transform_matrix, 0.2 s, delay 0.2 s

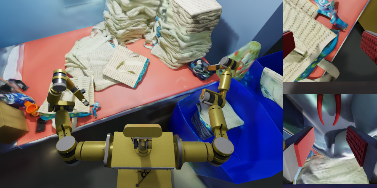R 777 -586 60, 58 16 -80, -25 97 1, 46. L 361 440 197, 1 -2 -100, -68 -73 1, 83. Camera -113 -5 1192, 47 2 -88, 1 -100 -2
right matrix: -0.776 -0.251 0.579 0.777 -0.197 0.968 0.156 -0.586 -0.599 0.007 -0.801 0.060; gripper: 0.046
left matrix: 0.730 -0.684 0.008 0.361 -0.684 -0.730 -0.022 0.440 0.020 0.011 -1.000 0.197; gripper: 0.083

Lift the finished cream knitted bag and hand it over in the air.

right matrix: -0.773 -0.245 0.586 0.775 -0.192 0.970 0.152 -0.588 -0.605 0.005 -0.796 0.086; gripper: 0.048
left matrix: 0.729 -0.685 0.009 0.361 -0.685 -0.729 -0.022 0.440 0.021 0.010 -1.000 0.197
